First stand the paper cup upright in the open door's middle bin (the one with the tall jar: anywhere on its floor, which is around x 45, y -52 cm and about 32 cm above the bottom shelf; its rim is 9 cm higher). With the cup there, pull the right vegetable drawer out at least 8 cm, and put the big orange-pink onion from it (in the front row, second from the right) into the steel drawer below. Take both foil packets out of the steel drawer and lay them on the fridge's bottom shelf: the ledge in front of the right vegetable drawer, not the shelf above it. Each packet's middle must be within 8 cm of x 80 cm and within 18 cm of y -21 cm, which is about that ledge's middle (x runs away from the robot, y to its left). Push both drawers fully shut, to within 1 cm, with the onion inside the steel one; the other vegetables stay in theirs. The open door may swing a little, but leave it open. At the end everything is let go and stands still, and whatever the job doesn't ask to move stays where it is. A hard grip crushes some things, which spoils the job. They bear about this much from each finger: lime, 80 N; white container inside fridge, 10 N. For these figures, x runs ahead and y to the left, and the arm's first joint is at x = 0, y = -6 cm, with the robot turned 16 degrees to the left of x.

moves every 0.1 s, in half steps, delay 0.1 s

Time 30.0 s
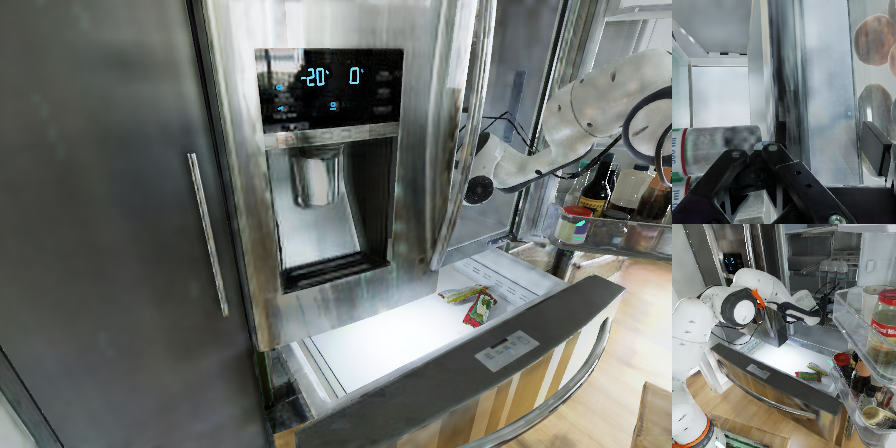C525 R575580513491520598504598481057e625517362

R522522481492500506500
R520520482494500505500
R518522483494500505500
R518522483494500505500
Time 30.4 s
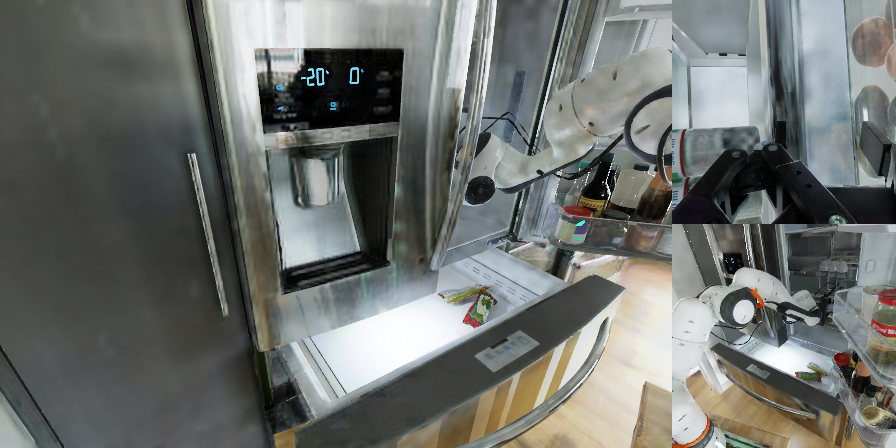C525 R575580512491520598504598480057e625516361

R517518485494500505500
R511510490495500504500
R506504493
R498500496
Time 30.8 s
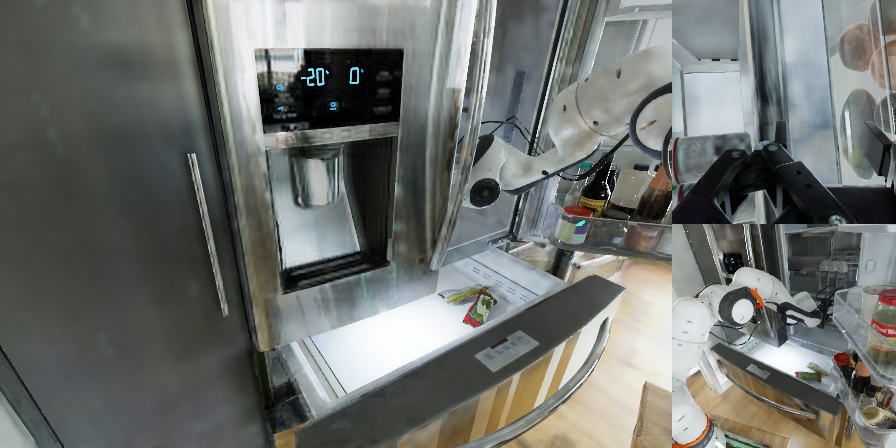C525 R578583510491522597502598478057e626515361

R495500498
R496502500
hold
hold
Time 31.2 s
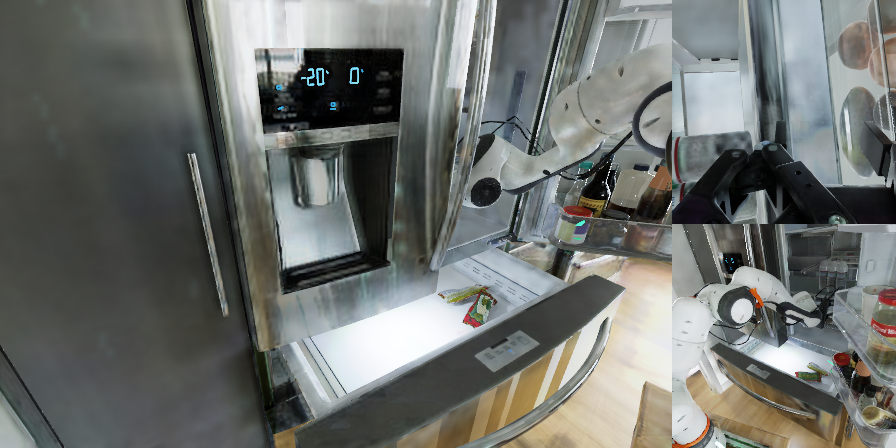C525 R578582510491522597502597478057e626515360

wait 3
R497500512
R493502519
R491502524
R488502527499498498500
R489506529
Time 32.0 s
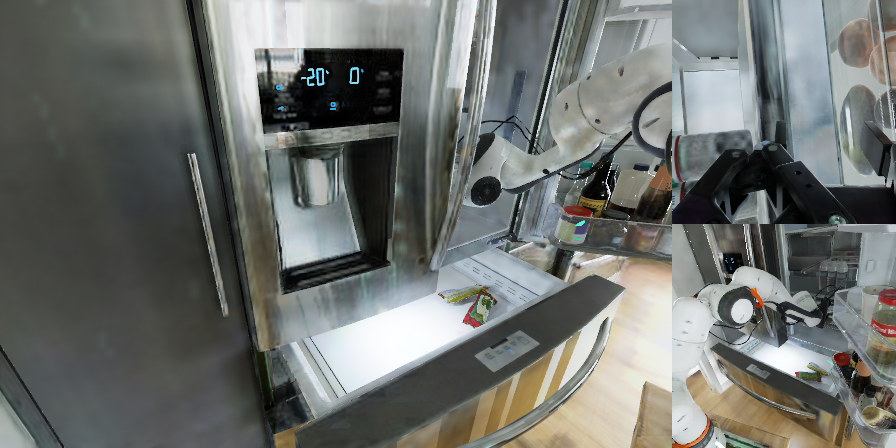C525 R577582510490523597501597477057e626515361

R488508532
R488508532
R489508529
R491508524
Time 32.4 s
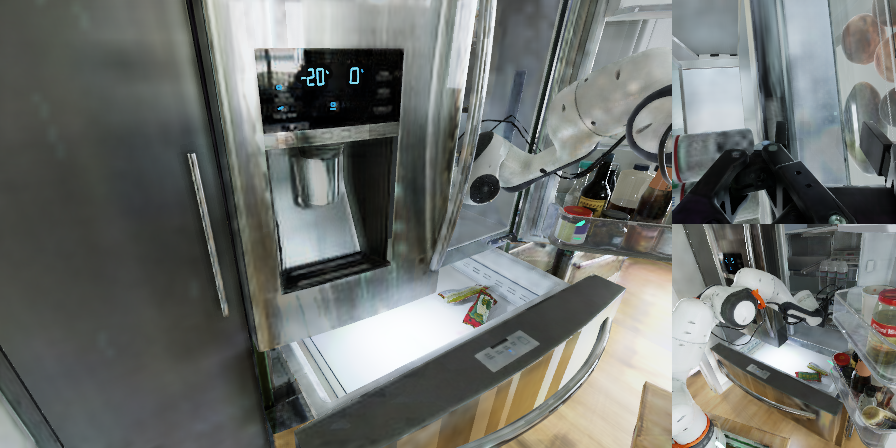C525 R576582512489523597501597477057e626517362

R492508521
R495506518
R494506516
R496506515
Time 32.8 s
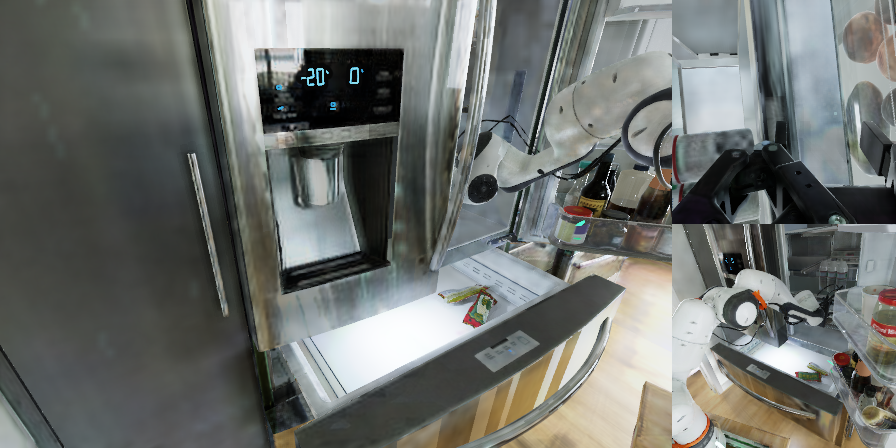C525 R576582513489523597501597477057e626518363

R497506512
R498506510
R498504505
hold
